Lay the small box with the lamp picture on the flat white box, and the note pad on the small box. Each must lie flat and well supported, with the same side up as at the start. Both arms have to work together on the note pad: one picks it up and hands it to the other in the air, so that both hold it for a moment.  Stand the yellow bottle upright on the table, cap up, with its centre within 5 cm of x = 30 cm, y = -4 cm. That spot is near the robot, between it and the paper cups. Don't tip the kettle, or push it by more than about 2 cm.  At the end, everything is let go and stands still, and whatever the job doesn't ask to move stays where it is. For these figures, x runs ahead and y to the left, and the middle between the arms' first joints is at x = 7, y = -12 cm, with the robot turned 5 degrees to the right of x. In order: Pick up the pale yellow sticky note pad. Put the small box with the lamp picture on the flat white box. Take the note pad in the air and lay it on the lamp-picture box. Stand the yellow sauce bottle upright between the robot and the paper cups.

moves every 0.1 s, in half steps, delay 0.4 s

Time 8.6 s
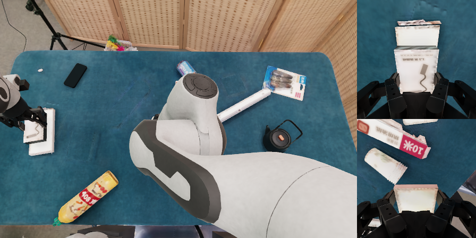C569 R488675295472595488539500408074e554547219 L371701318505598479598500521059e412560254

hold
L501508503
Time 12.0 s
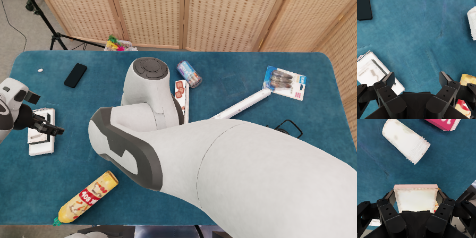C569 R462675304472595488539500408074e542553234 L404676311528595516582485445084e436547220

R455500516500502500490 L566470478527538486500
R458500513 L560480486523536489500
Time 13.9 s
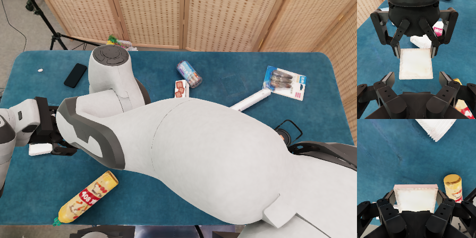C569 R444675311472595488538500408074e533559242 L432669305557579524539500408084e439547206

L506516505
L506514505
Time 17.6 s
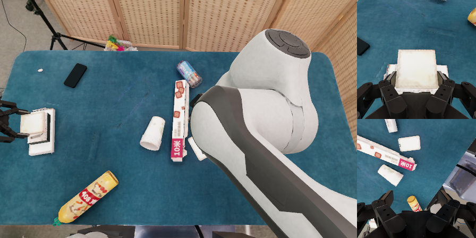C569 R518644294471595488538500407085e571549193 L368695318560579514522500402073e404565255

hold
hold
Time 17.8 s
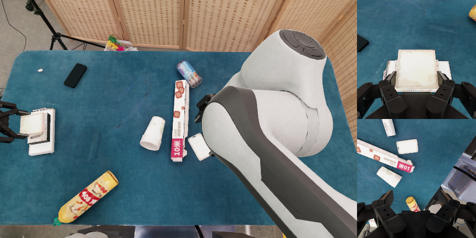C569 R519644294471595488538500407085e571549191 L368696318560579514522500402073e403566257

hold
hold
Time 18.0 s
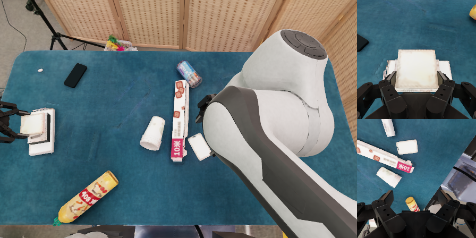C569 R519644294471595488538500408085e572549191 L368696318560579514522500402073e403567257

hold
L500510500
L500516500
L500520500
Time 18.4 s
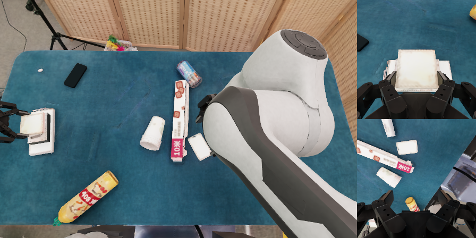C569 R520644294472595488538500408085e572549191 L368696318560579514522500402073e403567257

L499516502500502500490
L499514502
L499508502
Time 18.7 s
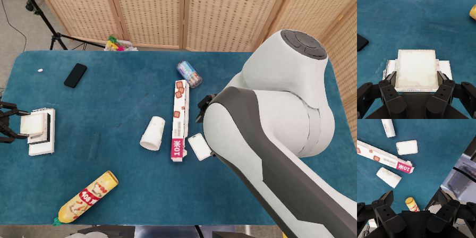C569 R520644294472595488538500408085e572549191 L368698318560579513522500402073e403567257

L500508500
L499510502
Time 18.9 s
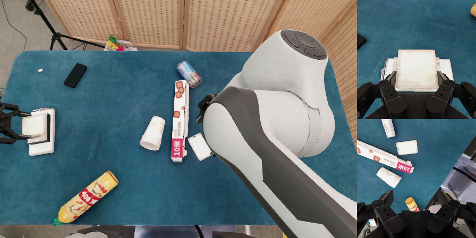C569 R520644294472595488538500408085e572549191 L368699318560579513521500402073e402568258

L499508502500500500514
L499504502500500500512
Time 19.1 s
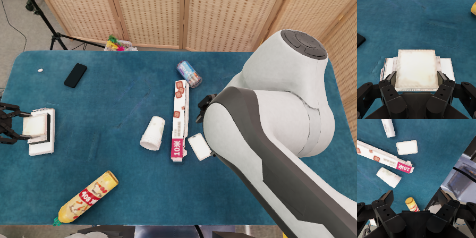C569 R520644294472595488538500408085e572549191 L368700318560579513521500402073e402569259

L499498502500500500512
L500498500500500500506
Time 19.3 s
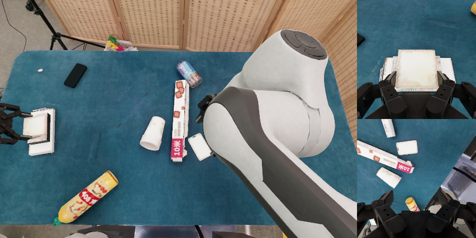C569 R520644294472595488538500408085e572549191 L368701318560579513521500402073e402569259

hold
hold
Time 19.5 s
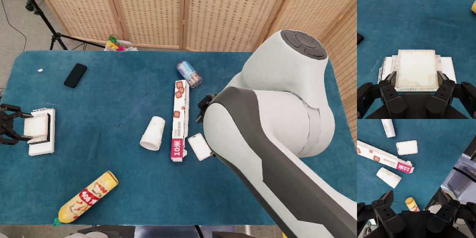C569 R520644294472595488538500408085e572549191 L368702318560579512521500402079e401569259

L495482497
L488464497497498501500
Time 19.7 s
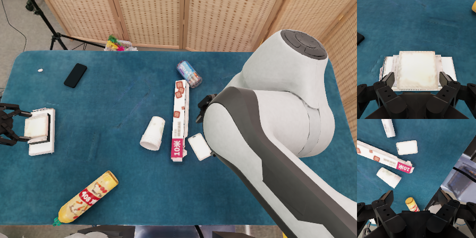C569 R520644294472595488538500408085e572549191 L368702318560579512521500402085e401570259

L497440479489496504500
L508432460481494507500
L545458433473492509500
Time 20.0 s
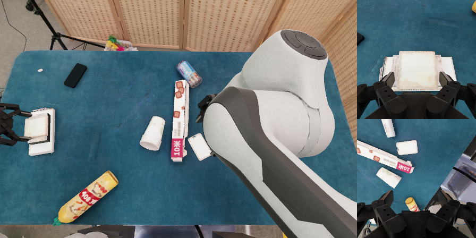C569 R520644294472595488538500408085e572549191 L368701318560579513521500402085e402569259

L569488420470490512500
L581510414469490514500
